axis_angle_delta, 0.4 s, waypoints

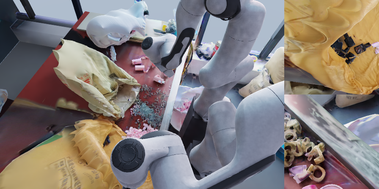R 265 -340 77, -39 -29 -88, -60 80 0, 11. L 298 361 312, 0 -1 -100, 2 -100 1, 78. Camera 248 471 1002, 11 -53 -84, -98 -20 0

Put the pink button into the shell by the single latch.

right position: -0.1 0.1 0.0; rotation: -0.70 -0.30 -0.65 0.4; gripper: 3.9
left position: 0.0 0.1 0.0; rotation: 0.23 0.04 -0.97 0.4
